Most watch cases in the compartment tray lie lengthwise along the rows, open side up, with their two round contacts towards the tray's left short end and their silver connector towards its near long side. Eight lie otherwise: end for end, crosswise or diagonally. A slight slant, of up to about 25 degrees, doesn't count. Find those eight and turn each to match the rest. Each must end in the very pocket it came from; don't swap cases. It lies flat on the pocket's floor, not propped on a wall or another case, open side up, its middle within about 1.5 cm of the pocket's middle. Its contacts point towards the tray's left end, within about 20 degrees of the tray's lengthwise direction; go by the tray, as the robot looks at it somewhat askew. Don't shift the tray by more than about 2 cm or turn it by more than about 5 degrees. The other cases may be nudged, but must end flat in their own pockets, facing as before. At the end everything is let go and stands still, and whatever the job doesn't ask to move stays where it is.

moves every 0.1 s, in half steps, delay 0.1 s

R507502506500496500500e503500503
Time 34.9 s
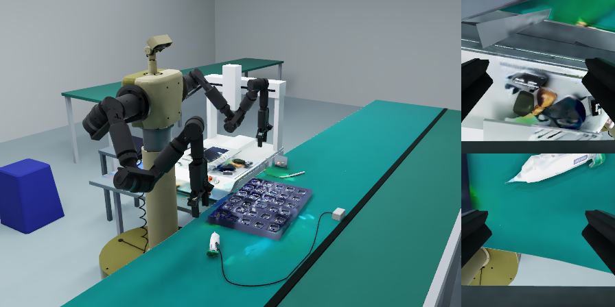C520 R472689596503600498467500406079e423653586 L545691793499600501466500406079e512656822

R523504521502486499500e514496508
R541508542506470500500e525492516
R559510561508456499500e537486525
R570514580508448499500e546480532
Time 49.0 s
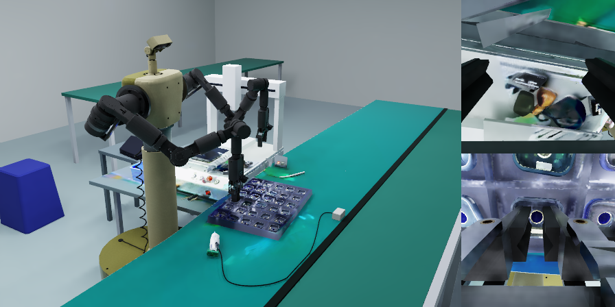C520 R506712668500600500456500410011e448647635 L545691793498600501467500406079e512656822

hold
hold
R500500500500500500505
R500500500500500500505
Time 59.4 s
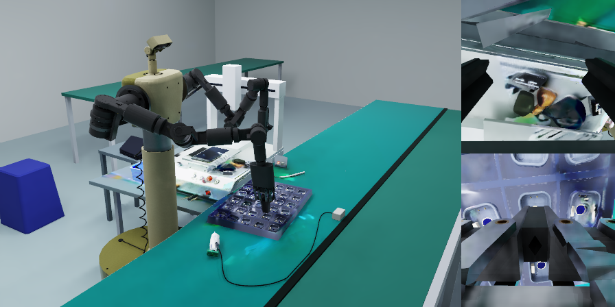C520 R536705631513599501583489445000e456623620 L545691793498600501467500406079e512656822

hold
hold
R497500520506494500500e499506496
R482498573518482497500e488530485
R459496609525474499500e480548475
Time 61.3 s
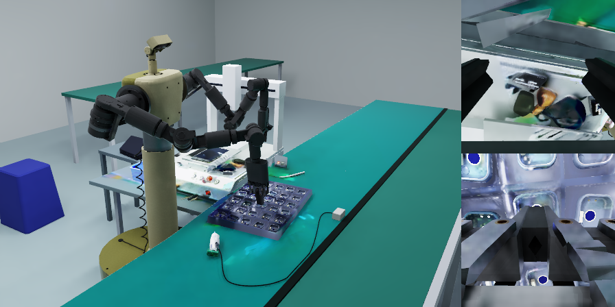C520 R532708656513598513584496446000e455629625 L545691793498600501467500406079e512656822

R501516502
R500514500
R500510500
R500510500
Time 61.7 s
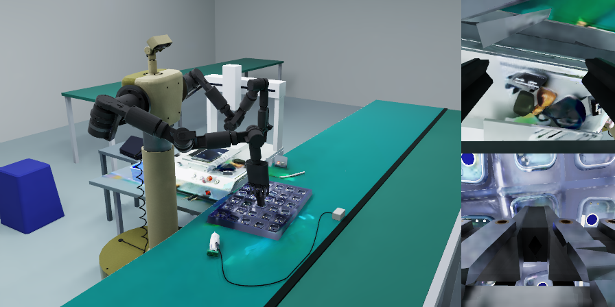C520 R533710657513598513584496446000e455629626 L545691793498600501467500406079e512656822

R500508500500500500524
R501504502500500500524
R501500502500500500520
R500498500500500500512
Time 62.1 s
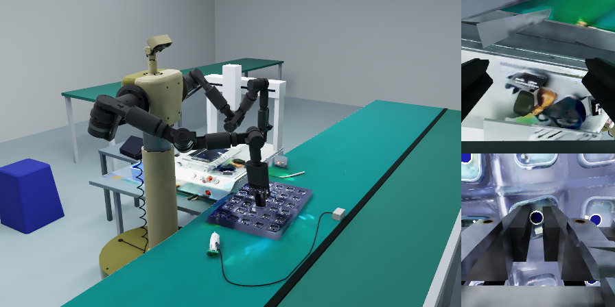C520 R533712657513598513584496446011e455630626 L545691793498600501467500406079e512656822

R500486500500500500512
R500476500500500500512
R495474493500500500512
R494474489500500500512
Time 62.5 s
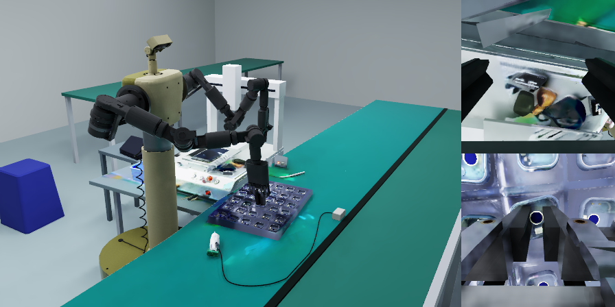C520 R533710657513598513584496446011e456629626 L545691793498600501467500406079e512656822

R496484489500500500512
R499494496502546499512
R500500500504592500512
R499502498504598500512
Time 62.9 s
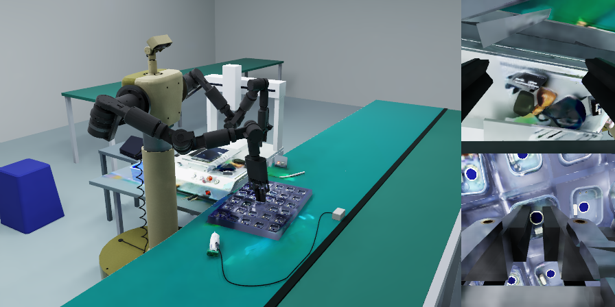C520 R533705656516598512574496432011e455630623 L545691793498600501467500406079e512656822

R499502498505600502512
R500500500505600502512
R498500501504598500512
R499500498504600500512
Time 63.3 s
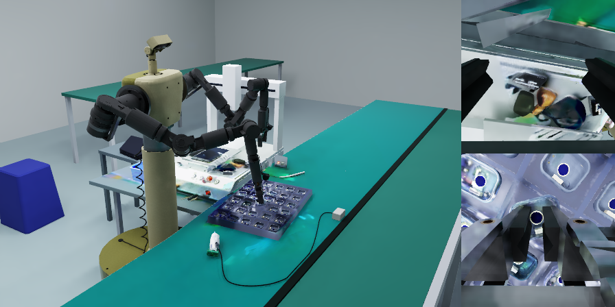C520 R533706655519598501503500400011e454634627 L545691793498600501467500406079e512656822

R500500500504600500512
R499500503503554501512
R499498503500508500512e504490499
R500498500500500500512
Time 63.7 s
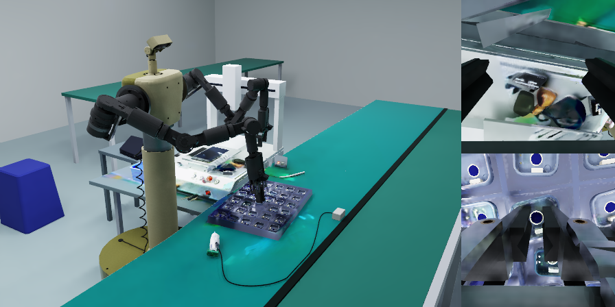C520 R533706656517598493443504418011e455633635 L545691793498600501467500406079e512656822

R501500497500500500512
R500500500500500500512
R500500500500500500512
R500500500500500500512
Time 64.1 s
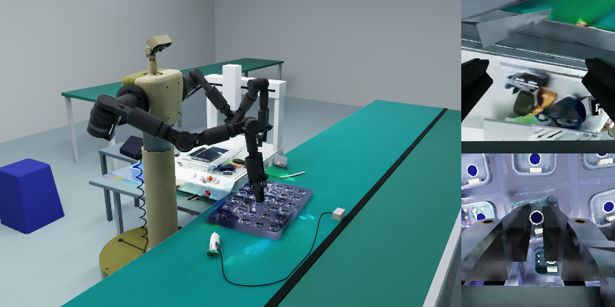C520 R533706656516598493443503418011e455632633 L545691793498600501467500406079e512656822

R500500500500500500512
R498508494500500500512
R497516493500500500512
R497514493500500500512
R499512496500500500516
R500514500500500500516
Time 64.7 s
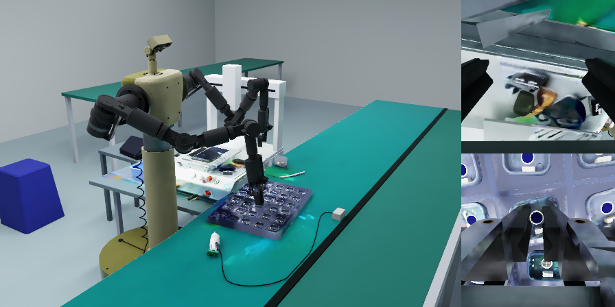C520 R532708654516598493443503418011e455634633 L545691793498600501467500406079e512656822

R498514501500500500516
R498512501500500500516
R500510500500500500516
R500504500500500500496
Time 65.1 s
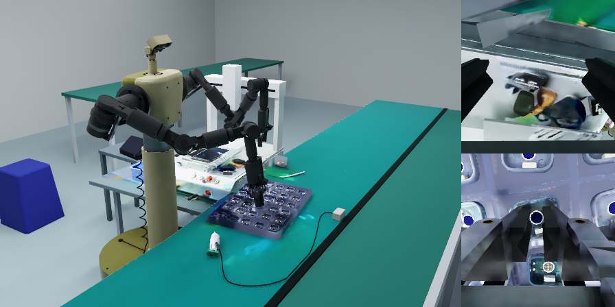C520 R533711655517598493443504418011e454635633 L545691793498600501467500406079e512656822

hold
hold
hold
R500502500500500500505
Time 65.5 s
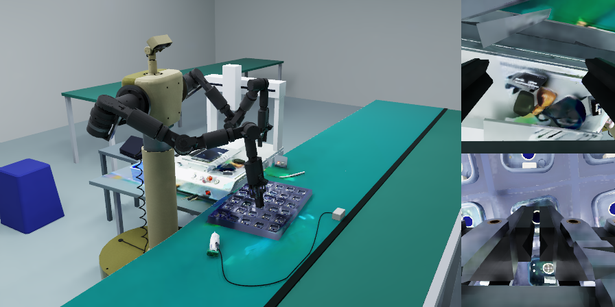C520 R533711655517598493443504418005e454635633 L545691793498600501467500406079e512656822

R500500500500500500505
hold
hold
hold
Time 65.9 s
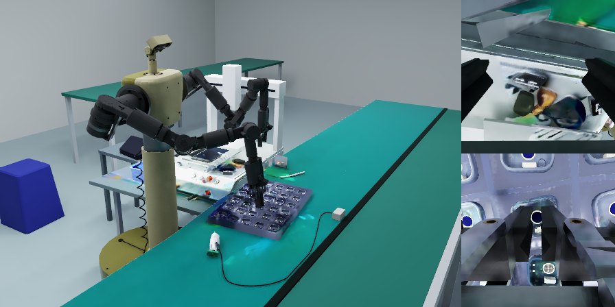C520 R533711655517598493443504418008e454635633 L545691793498600501467500406079e512656822

hold
R500488500500500500492
R500476500500500500492
R501472502
R502472499
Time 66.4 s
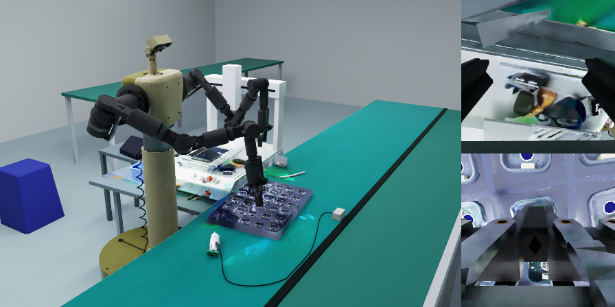C520 R532709654516598493443503418000e454634632 L545691793498600501467500406079e512656822

R502484499493454503500e506478487
R501496502485406506500e506478483
R500498500483398506500
R499500498484400508500
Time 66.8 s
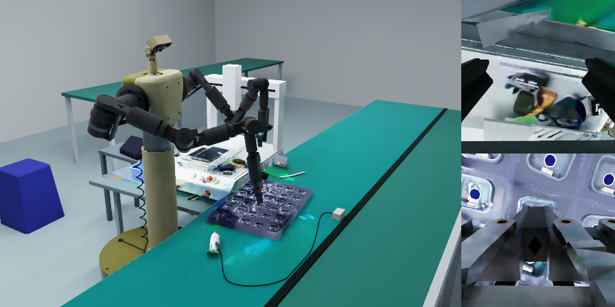C520 R532706655517598493477497403000e455631630 L545691793498600501467500406079e512656822

R502500499484400508500
R502498499483400506500
R500498500491446503500
R500498500498492501500
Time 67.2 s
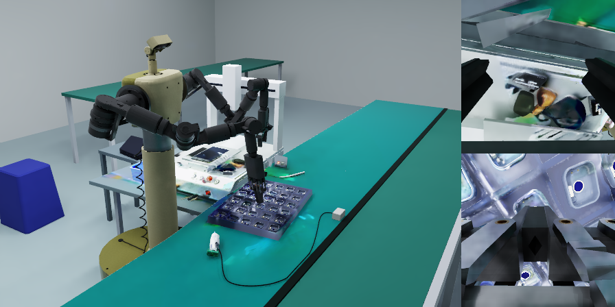C520 R532706655516598494557485419000e456628628 L545691793498600501467500406079e512656822

hold
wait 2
R496500495e497506491
R479502478504496505500e491516469
R456504457507492508500e482528445
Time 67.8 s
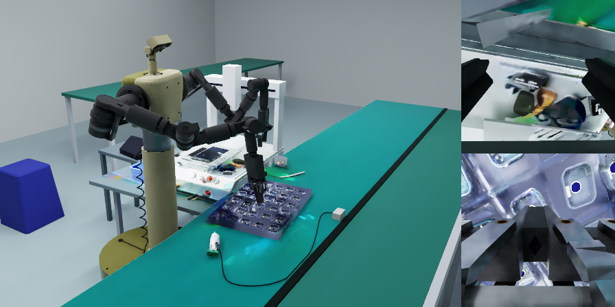C520 R531705653516598494559485420000e455628626 L545691793498600501467500406079e512656822

R436504438509490512500e470540426
R419502421507486512500e460542417
R408500415505484513500e452542411
R401500411502484512500e448538417
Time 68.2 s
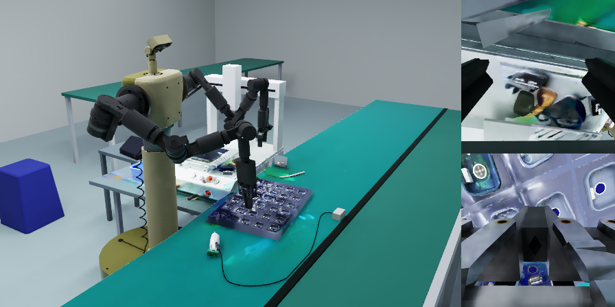C520 R519706642510600500565493425000e450635613 L545691793498600501467500406079e512656822

R406498420500486511500e448532428
R421500438497488510500e456520446
R451500461498492505500e473512467
R481500484e489506487
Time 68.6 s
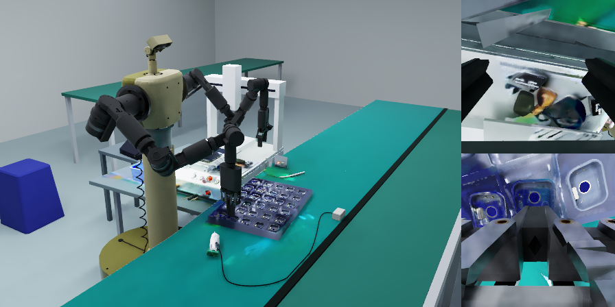C520 R499705624501600500574499433000e440642597 L545691793498600501467500406079e512656822

R497500497
hold
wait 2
R508504510500494500500
R515508518500488500500
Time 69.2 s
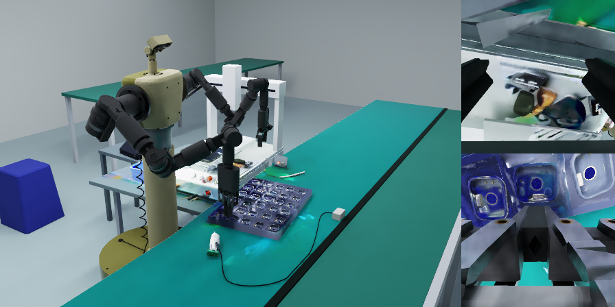C520 R497705623500600500575500434000e439642596 L545691793498600501467500406079e512656822

R517508522500486500500
R515506518500488500500
R512510515500494500500
R511514513
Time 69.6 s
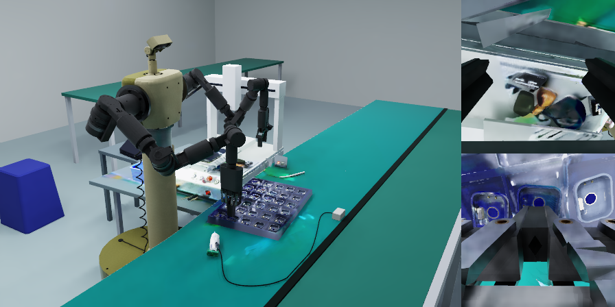C520 R500707627500600500581500441000e441642599 L545691793498600501467500406079e512656822

R510512509
R503512503
R500516500
R500516500
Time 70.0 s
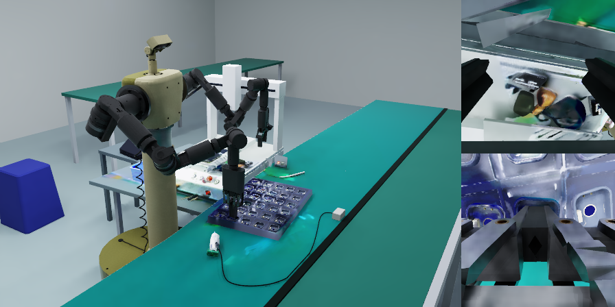C520 R502709629501600500581500442000e442642601 L545691793498600501467500406079e512656822

R500512500
R500510500
R500506500500500500524
R500504500500500500524
